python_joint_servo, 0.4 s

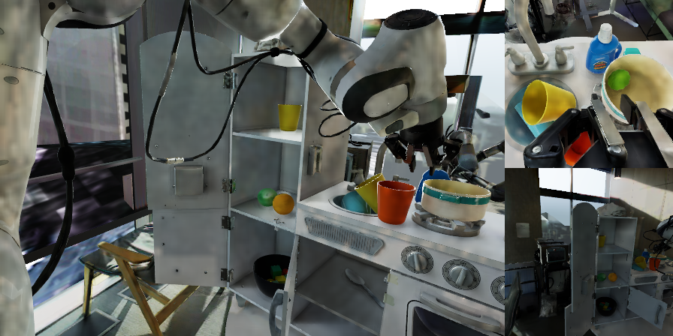R joints -19 10 -13 -107 33 155 138, 654 -379 577, 65 -16 -74, -24 -97 -1, 36. Camera -79 -350 712, 86 46 -23, 48 -88 4
arm.servo_j([-0.324, 0.178, -0.229, -1.866, 0.568, 2.709, 2.402])
arm.gripper.move(0.036)

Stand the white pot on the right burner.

arm.servo_j([-0.343, 0.350, -0.192, -1.732, 0.650, 2.760, 2.354])
